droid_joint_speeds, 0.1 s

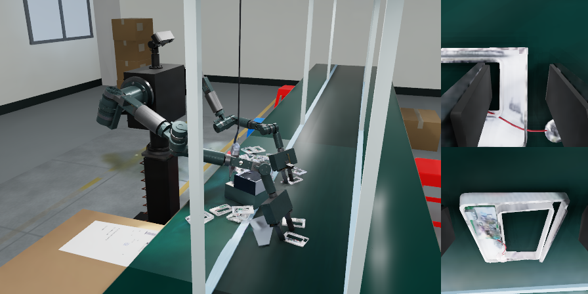R joints -24 79 21 -30 49 57 -142, 736 -328 15, 42 -10 -90, 24 97 0, 80. L joints -122 -94 129 -68 -13 71 -7, 649 174 11, 35 -20 -91, -52 -86 -1, 34. Camera 947 -1675 866, -32 88 -34, 94 34 0

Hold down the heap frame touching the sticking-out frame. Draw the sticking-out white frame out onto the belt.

[0.11, -0.13, -0.05, -0.30, 0.04, 0.22, 0.12, 0.00, -0.01, 0.01, 0.00, -0.12, 0.00, 0.10, -0.02, 0.58]
